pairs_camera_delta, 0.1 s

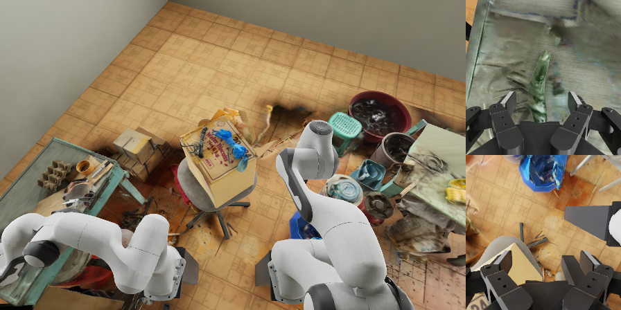R 263 82 1054, -1 51 86, 0 86 -51, 85. L -1121 527 1240, -34 38 86, 22 -85 47, 68. Camera 1388, 2 -48 -88

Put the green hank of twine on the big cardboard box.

L: position x=-3 y=+4 z=-1 rotation rx=-0.9 ry=-0.2 rz=-1.0 grip=-1
